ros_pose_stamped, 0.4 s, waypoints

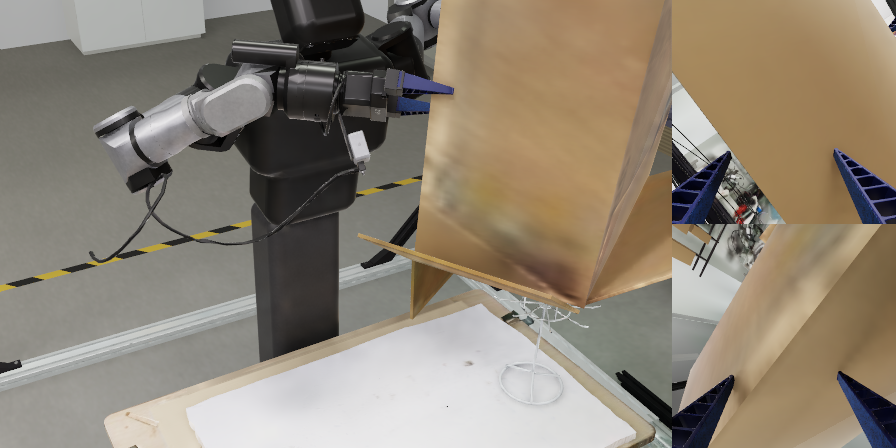R 495 -32 769, 60 80 -10, -68 44 -59, 103. L 287 377 772, 90 -34 26, -15 -83 -54, 103. Camera 1421 -718 1223, -76 41 -50, 48 88 0
right_pose: {position: {x: 0.4953, y: -0.0317, z: 0.7688}, orientation: {x: -0.521, y: 0.526, z: 0.098, w: 0.665}}
right_gripper: {position: 0.1034}
left_pose: {position: {x: 0.2872, y: 0.3769, z: 0.7723}, orientation: {x: -0.539, y: 0.279, z: -0.789, w: 0.093}}
left_gripper: {position: 0.1034}

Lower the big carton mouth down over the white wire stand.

right_pose: {position: {x: 0.4786, y: -0.0086, z: 0.7793}, orientation: {x: -0.535, y: 0.501, z: 0.113, w: 0.670}}
left_pose: {position: {x: 0.2797, y: 0.3594, z: 0.7701}, orientation: {x: -0.528, y: 0.304, z: -0.789, w: 0.085}}
